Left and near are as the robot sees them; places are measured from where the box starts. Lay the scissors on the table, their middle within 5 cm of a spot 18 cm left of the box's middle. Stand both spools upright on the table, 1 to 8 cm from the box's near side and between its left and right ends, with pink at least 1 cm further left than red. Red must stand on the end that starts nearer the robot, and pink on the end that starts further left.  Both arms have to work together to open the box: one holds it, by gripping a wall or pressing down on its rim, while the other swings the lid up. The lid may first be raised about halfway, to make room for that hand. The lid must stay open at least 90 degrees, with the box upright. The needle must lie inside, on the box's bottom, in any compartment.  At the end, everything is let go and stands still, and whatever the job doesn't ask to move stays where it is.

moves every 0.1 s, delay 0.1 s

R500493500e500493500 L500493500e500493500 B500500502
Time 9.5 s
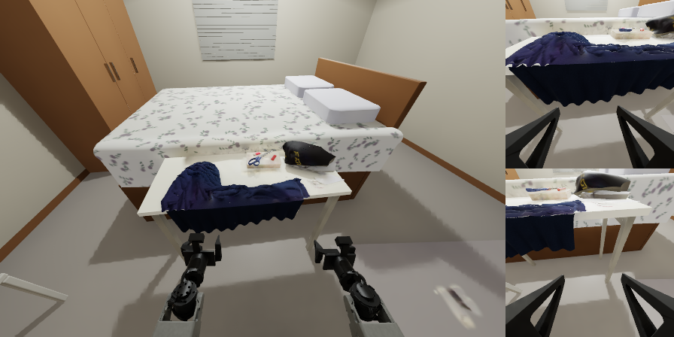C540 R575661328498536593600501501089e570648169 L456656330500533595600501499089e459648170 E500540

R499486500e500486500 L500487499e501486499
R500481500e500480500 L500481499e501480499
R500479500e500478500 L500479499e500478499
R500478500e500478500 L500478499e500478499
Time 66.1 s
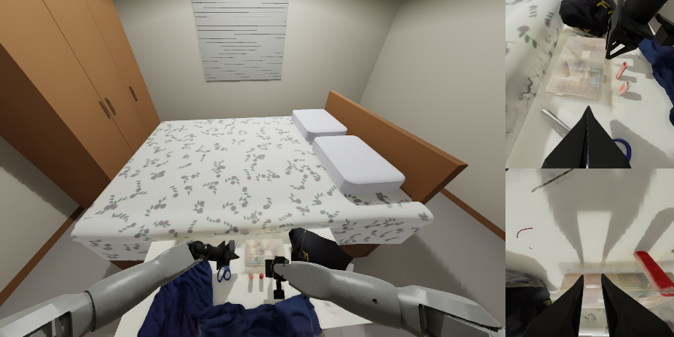C540 R528714315500595531400500501025e621631253 L485705324578562511514501401000e388614242 E500540

R501499499500500500495
R501499500500500500495
R500500499500500500495
R500499499500500500495
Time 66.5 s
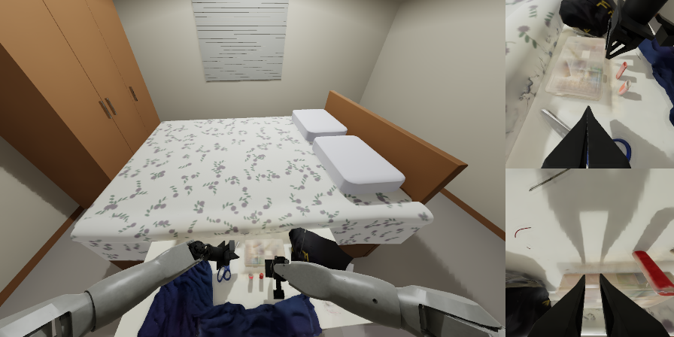C540 R527714315500595531400500501022e621631253 L485705324578562511514501401000e388614242 E500540

R501499500500500500495
R500499500500500500509
hold
R500487500
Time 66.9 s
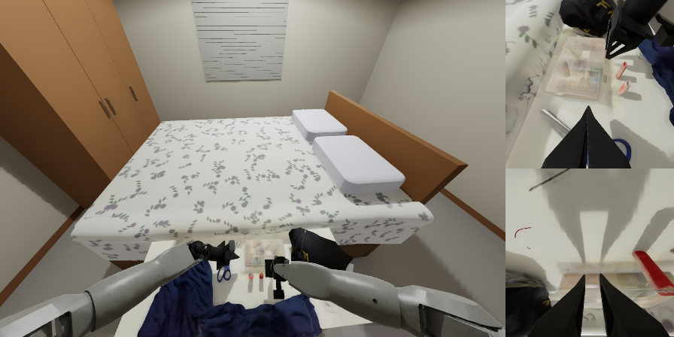C540 R527714315500595531400500501022e621630253 L485705324578562511514501401000e388614242 E500540

R500475500
R500469503
R500468509
R500469512
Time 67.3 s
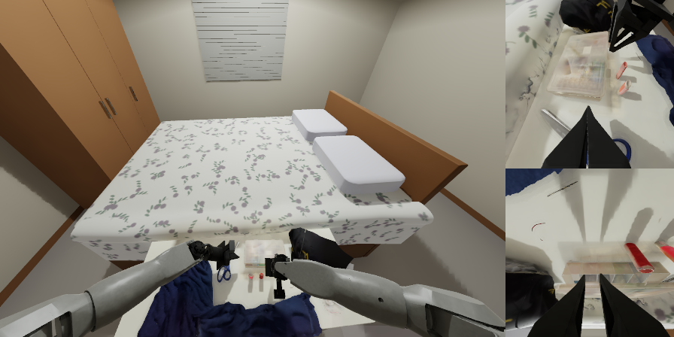C540 R527705315500595530400500501022e623629254 L485705324578562511514501401000e388614242 E500540

R500470514
R500471516 L512502499
R500474516 L521504498
R500481513 L523503497
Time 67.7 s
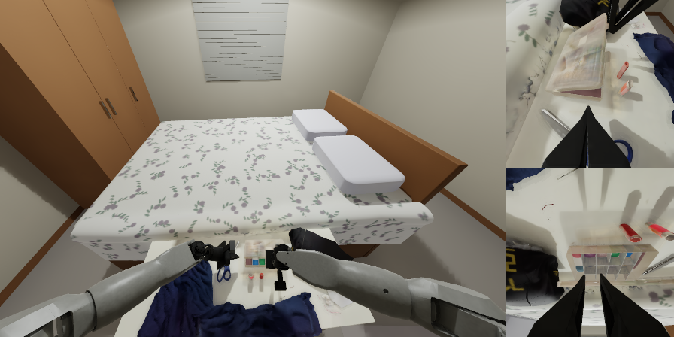C540 R527694320500595530400500501022e624626257 L488706324577562512514501401000e390616242 E500540

R500490508 L521503497
R500496503 L515504499
R500498501 L512504499
R500498501 L508504499
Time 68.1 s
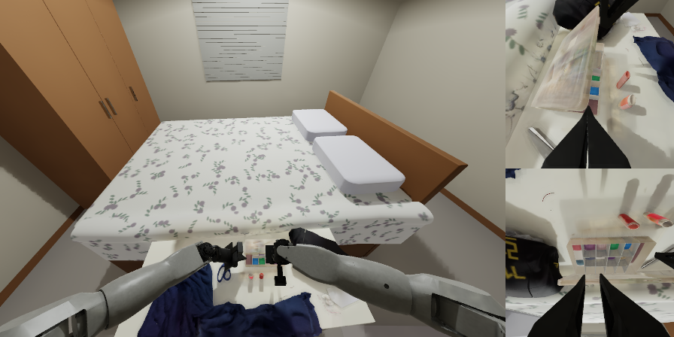C540 R527693321500595531400500501022e624625258 L494708323578562511514501401000e393618244 E500540

R500497501 L505504499
R501498501 L503505500
R500498501 L501506500
L501506500
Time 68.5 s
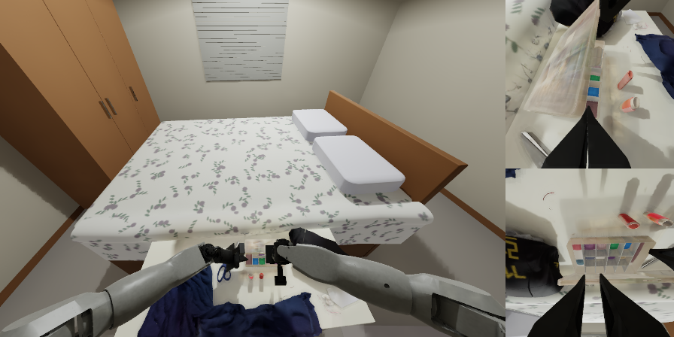C540 R527693321500595531400500501022e624625258 L495710323578562511514501401000e395620244 E500540

L501507500
L500507499
L500507498
L499506497
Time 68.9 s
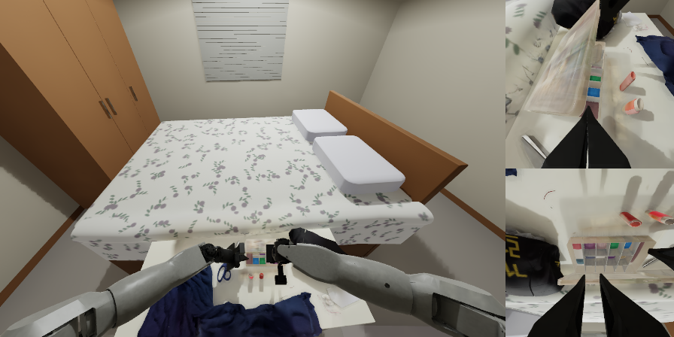C540 R528693322501595531400500501022e624625259 L496710324579560512514501401000e395620244 E500540

L498506497
L498506497
L498507497
L498506497
L498506496
L498507496
L498506497
L498506497
L498506497
L498506497
L498506497
R500488509 L498506497
R500477519 L498506497
R500472529 L498506497
R500471536 L498506496
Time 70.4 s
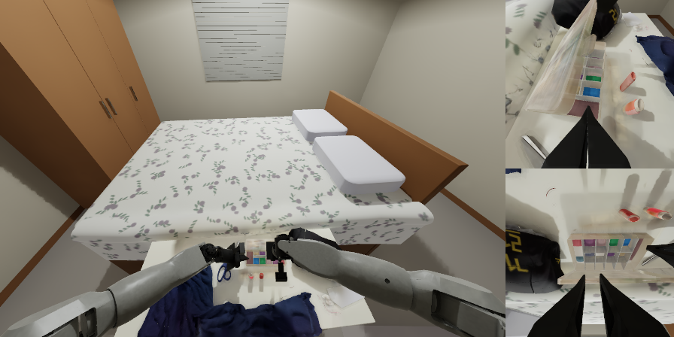C540 R528687327500595530400500501022e624623261 L496710324579560512514501401000e395620244 E500540

R500477537 L498506496
R500482536 L498505497
R500489523 L498505496
R500494522 L498505496
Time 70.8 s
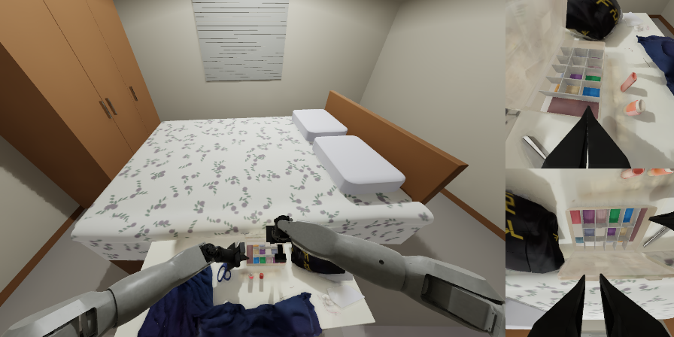C540 R528680339500595531400500501022e621620267 L496710324579560512514502401000e396620244 E500540

R500496523 L497505496
R500496524 L497505496
R500498515 L497506496
R501499511 L497506495
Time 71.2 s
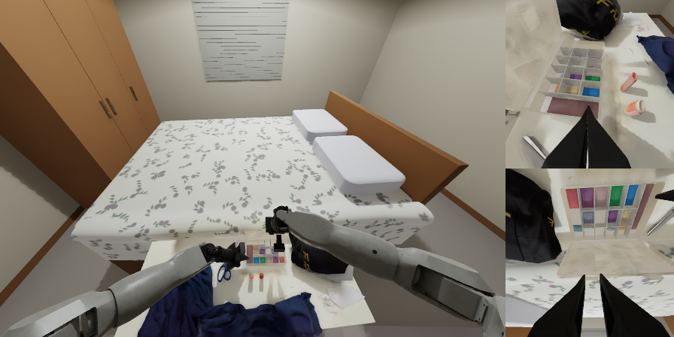C540 R528679347500595531400499501022e619619271 L496710324579560512514502401000e396621245 E500540

R501500511 L497505496
R501501512 L497505496
R501502510 L497505495
R501501509 L497505495
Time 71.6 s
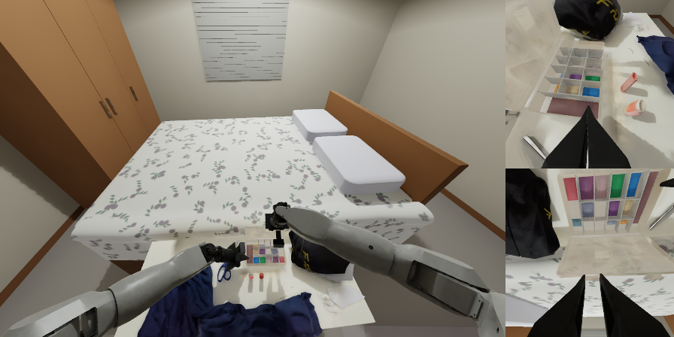C540 R528679351500595531400499501022e617619272 L496710324579560512514502401000e396621245 E500540

R501501508 L497505496
R501501508 L497505496
R502502508 L497505495
R501502505 L497506495
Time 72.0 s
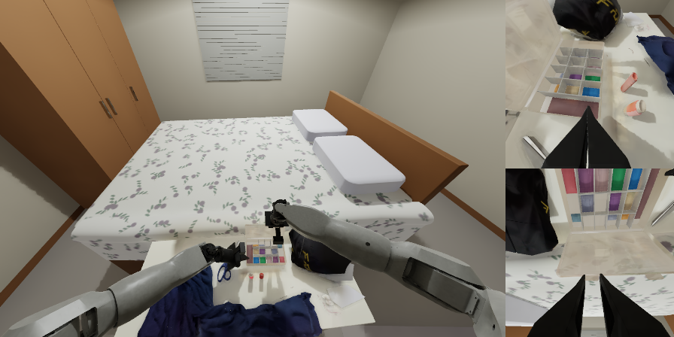C540 R528679354499595531400499501022e616618274 L496710324579560512514502401000e396621245 E500540

R502501502 L497506495
L497505495
L497505496
L497505496
L497505495
L497505495
L497506495
L497506495
L497505496
L497505496
L497505495
L497506495
R500500500500500500514 L497505496
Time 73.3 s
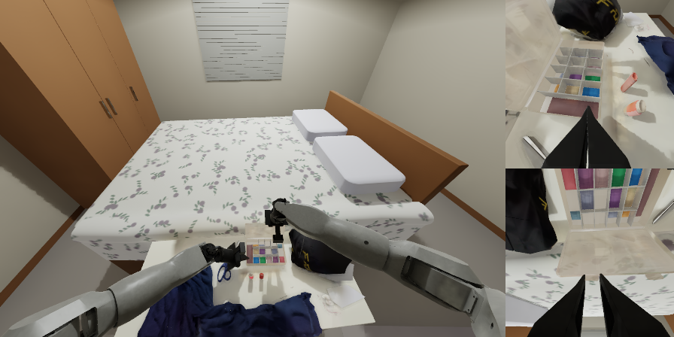C540 R528679355499595532400499501022e616618274 L496710324579560512514502401000e396621245 E500540

R500500500500500500514 L497505496
R501500500500500499508 L497506495
L497505495
L497505496
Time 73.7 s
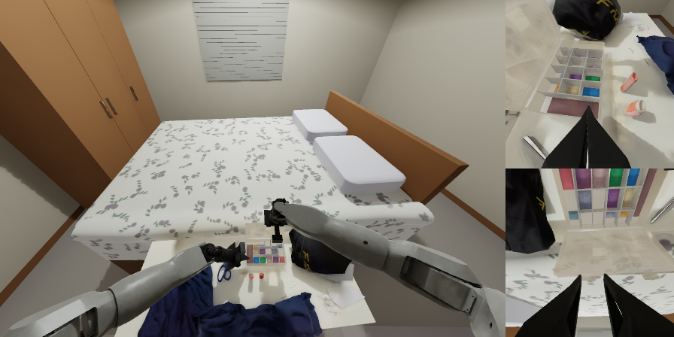C540 R527679355499595532400499501034e616618274 L496710324579560512514502401000e396621245 E500540

L496506495
L496505495
L496505495
R501497489 L496506495
R501494477 L497505496
R499496463498504502500 L494499495
R497498455497509504500 L490492496
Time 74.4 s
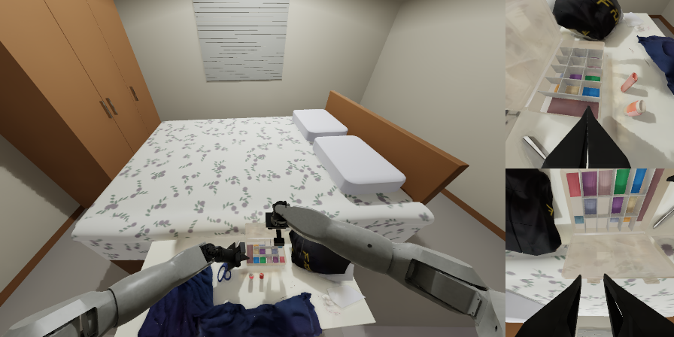C540 R530678345503595531400501506034e619620269 L496710324578561512514501401000e394619244 E500540

R498507452496518506500 L487484496499501501508
R500515451494525507500 L481476498500501499508
R502520451493528507495 L474475504501500499528
R502519451493529507495 L471477506501500498523
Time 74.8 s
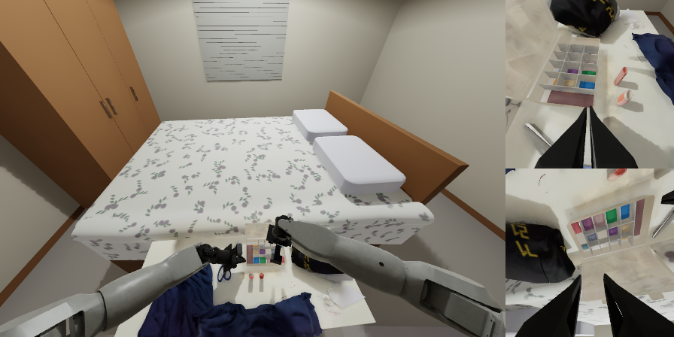C540 R532685327506597522409497541031e621627259 L488706322577563511514500401021e389615242 E500540

R501518451493529507492 L470478506501500498533
R501518451494528507495 L470478506501500499523
R502518451494529506494 L470477506501500499533
R503518451493529506500e508509468 L470477506501500498523
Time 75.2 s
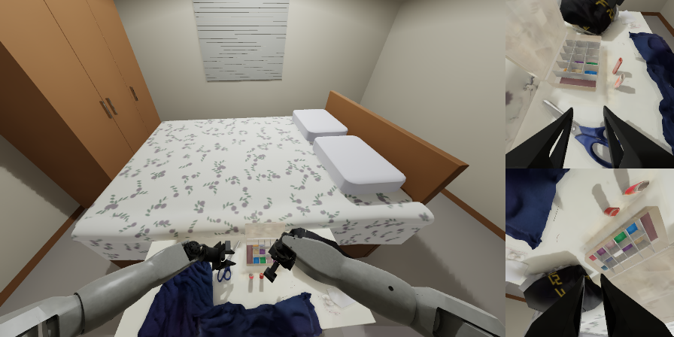C540 R534692308506599510435496576022e623633246 L476701322577563511515499401063e383609239 E500540

R503518452494529507495e510506468 L474479506501500498526
R505516456494529506500 L478482505501500499516
R504521464495522505500 L486484504502500498515
R500527470496516504500 L492485504502501498508
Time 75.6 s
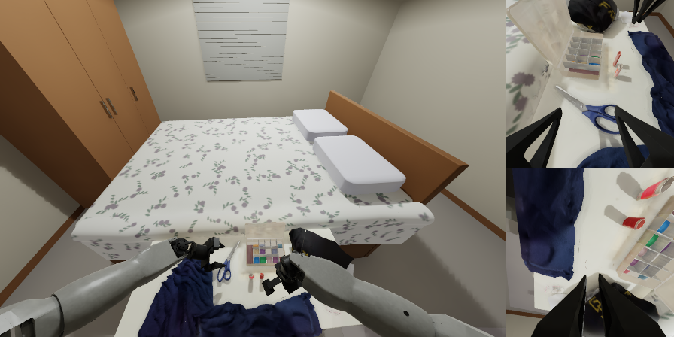C540 R537699294502600501465499594019e625636235 L467698323577563512515500401086e380605237 E500540

R498526484498509502500 L498489503
R496523494500503502500 L501490502
R494514501e487509486 L503491503
R495508504e488508488 L504491503
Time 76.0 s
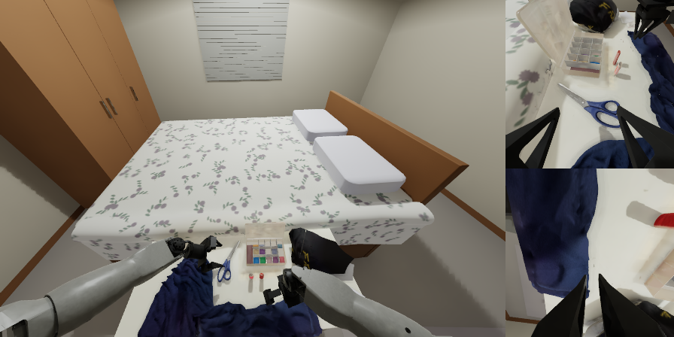C540 R538710290501600499471501596019e624639227 L466697323577563512515500401089e379604237 E500540

R494503501 L503491503
R494500498 L503491503
R496497501 L503492502
R496496503 L502495502
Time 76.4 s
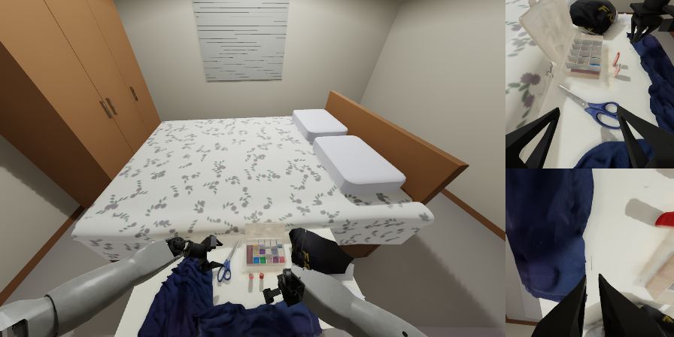C540 R537712289500600499472501596019e622640225 L467695324577562512515500401089e379604237 E500540

R496496502 L501497500
R497496502
R498497501
R499498501
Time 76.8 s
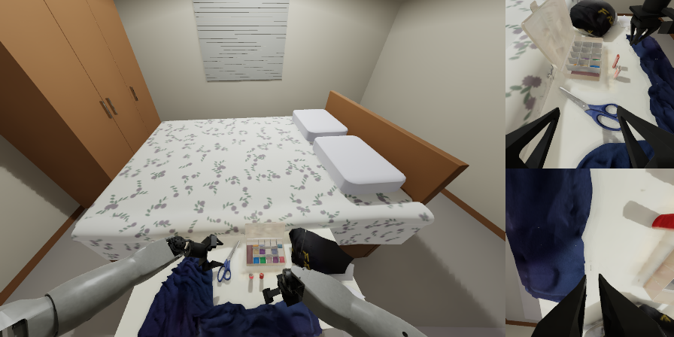C540 R537711290500600500472500596019e622640225 L467695324578562511514500401089e379604237 E500540

R499499500
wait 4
R498504500500500500495
R497508500500500500495
R496510499
R498507498
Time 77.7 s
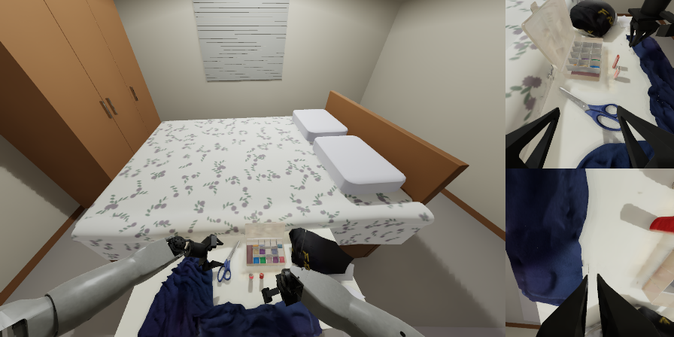C540 R535713290499600500472499596014e620641224 L467695324578562511514500401089e379604237 E500540

R499505498e492505492
R500506499e491505491
R500509497
R500509497
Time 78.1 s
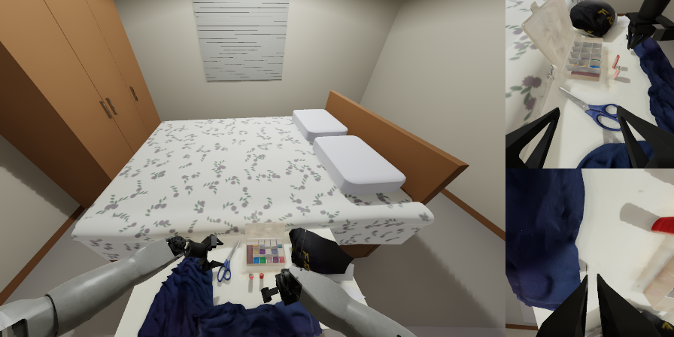C540 R535715291499600500472499596014e618643222 L467695324578562511514500401089e379604237 E500540

R501506499
R501503500
Re496501497
hold
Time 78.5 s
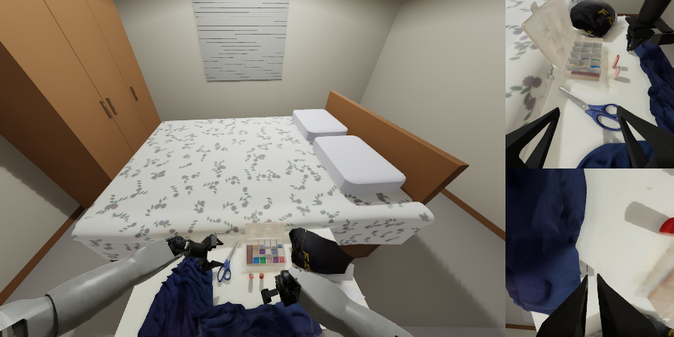C540 R535717290499600500472499596014e617643221 L467695324578562511514500401089e379604237 E500540

R500501497
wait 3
R501501499
R500502497
R500503497
